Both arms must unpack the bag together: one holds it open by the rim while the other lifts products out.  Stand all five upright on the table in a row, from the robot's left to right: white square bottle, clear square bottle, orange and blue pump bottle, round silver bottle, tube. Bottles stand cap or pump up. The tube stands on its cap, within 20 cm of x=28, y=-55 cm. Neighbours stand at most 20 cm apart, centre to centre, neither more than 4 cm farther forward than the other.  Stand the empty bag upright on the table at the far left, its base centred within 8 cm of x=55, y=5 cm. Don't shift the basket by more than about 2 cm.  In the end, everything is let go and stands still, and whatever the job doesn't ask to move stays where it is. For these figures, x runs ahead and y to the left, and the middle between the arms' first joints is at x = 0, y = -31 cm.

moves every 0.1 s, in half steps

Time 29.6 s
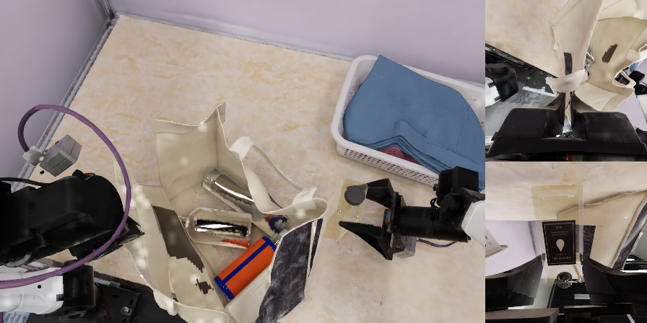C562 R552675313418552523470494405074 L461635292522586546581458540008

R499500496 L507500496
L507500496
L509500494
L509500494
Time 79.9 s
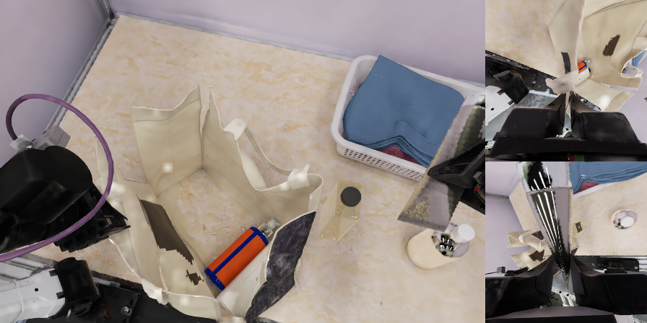C562 R570614305485581557566551445031 L455635295525585546583457534006

R623508489507612568490
R617508497515610568490
R620504509525610568490
R625504514531608566490
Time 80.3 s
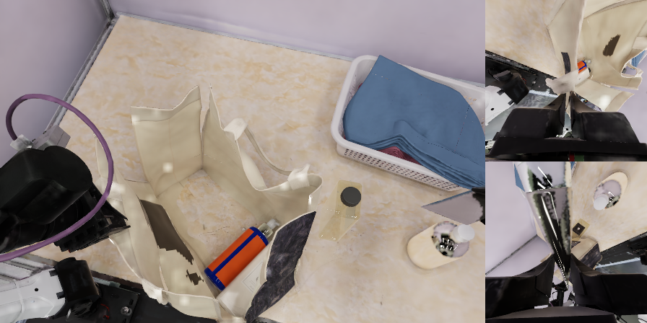C562 R589627300487582556497557418031 L455635295525585546583457534006

R632506516536604567490
R640506516538600569490
R636512515539592575490
R630518517541584580490
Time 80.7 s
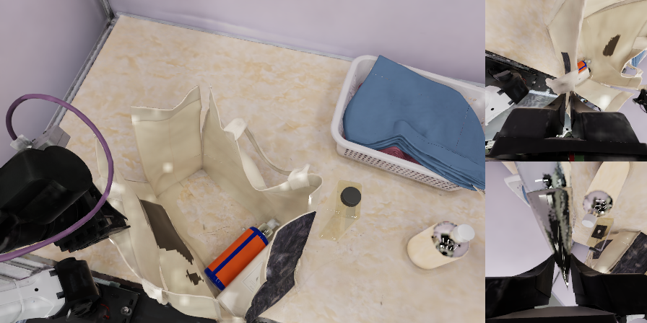C562 R608639298487573567431542441031 L455635295525585546583457534006

R599534516541570591490
R574542514541560597490
R549544512540546587490
R538544511539536573490
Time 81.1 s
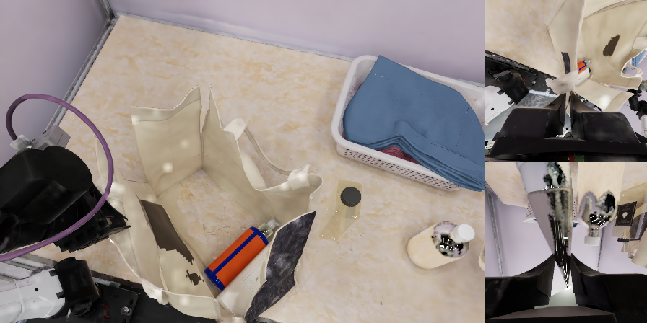C562 R615658298475557579404497472031 L455635295525585546583457534006

R533526510535522539490
R533508508530512511490
R533482508526506489490
R533470506524504482490
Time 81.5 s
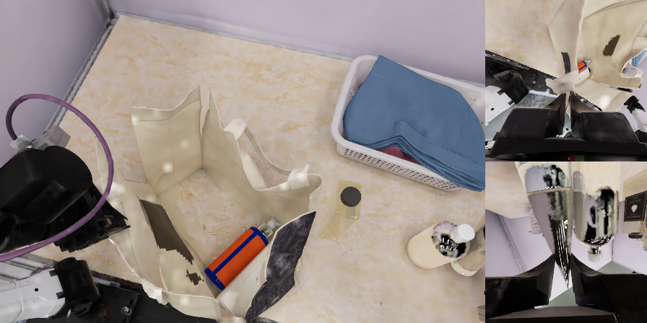C562 R615667299472548583404482478031 L455635295525585546583457534006

R528464503520504482490
R523462502517504485490
R521460501515502486490
R518460499515502486490
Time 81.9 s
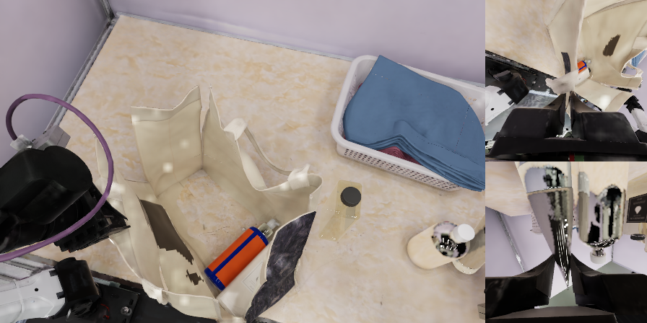C562 R616668299473547584404483479031 L455635295525585546583457534006

R518460499515502486490
R518460499515502486490
R516462500513500486490
R512466499511500487490
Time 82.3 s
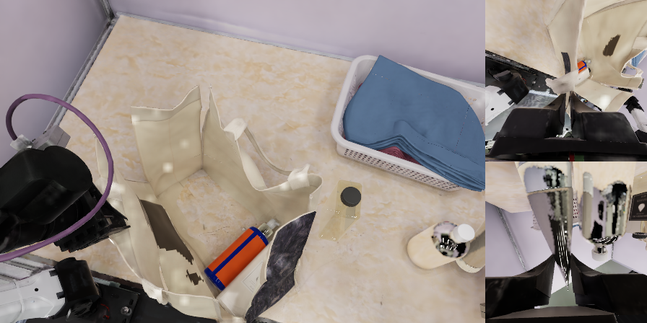C562 R618666299475544586403485480031 L455635295525585546583457534006

R509472502507498488490
R507478502506498490490
R505486503504498493490
R502496501
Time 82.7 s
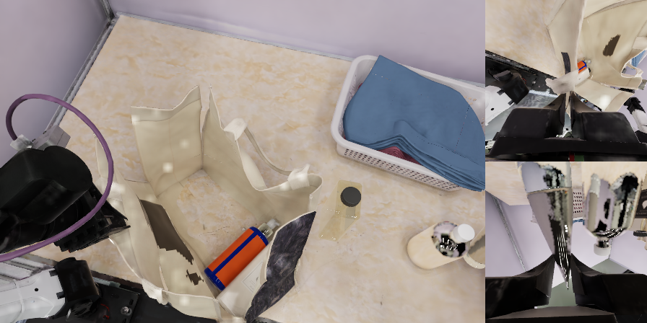C562 R619663300476542588403490479031 L455635295525585546583457534006

hold
hold
hold
hold
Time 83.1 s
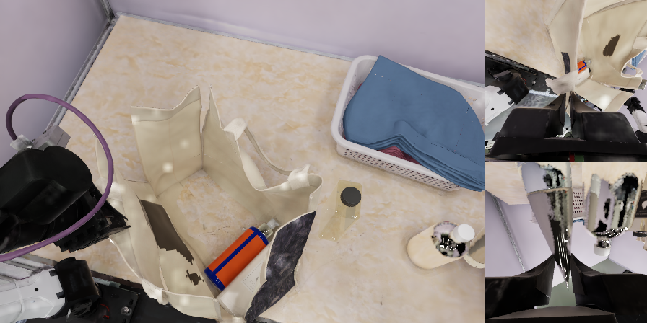C562 R619663300476542588403490478031 L455635295525585546583457534006

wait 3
R500506502502500501490
R499510504507498504490
R496518509515496509490
R493530512520492515490
R488544509518494516490
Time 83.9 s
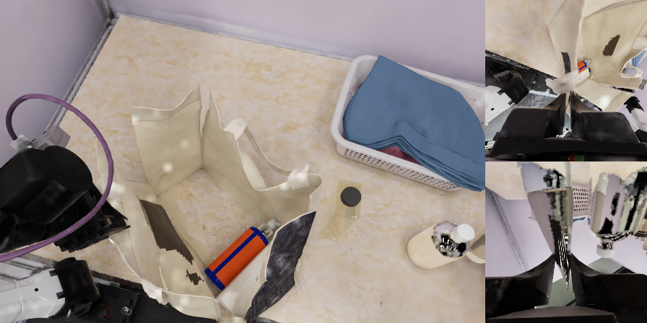C562 R620664301475536590403492476031 L455635295525585546583457534006

R487550505514496515490
R486544501509496510490
R488536503506498507490
R488530503504498507490
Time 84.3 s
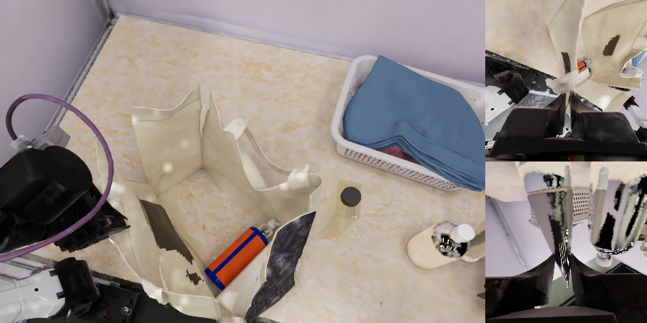C562 R620669301474532591404491475031 L455635295525585546583457534006

R484526502502498508490
R484520500501498510490
R484518500499498513490
R482516501499498513490
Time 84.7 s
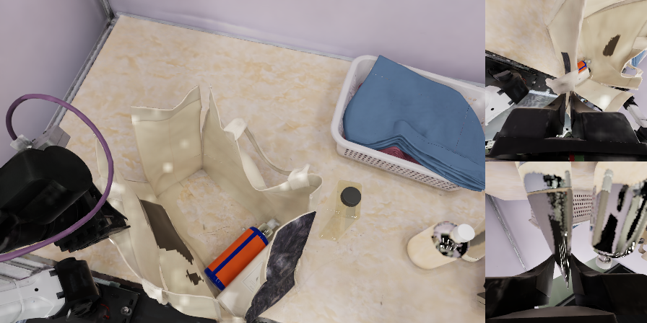C562 R621670302474532591403493475031 L455635295525585546583457534006

R481516499500498515490
R481516499499498513490
R484516500499498513490
R488510501498500509490
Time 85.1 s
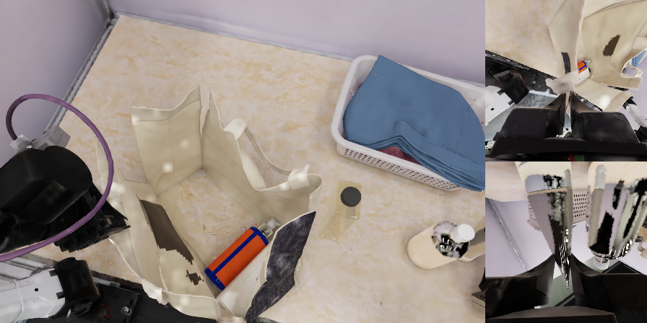C562 R619671302472530591404490474031 L455635295525585546583457534006

R494508500498500507490
R498508499495502505490
R500508498
R500508498
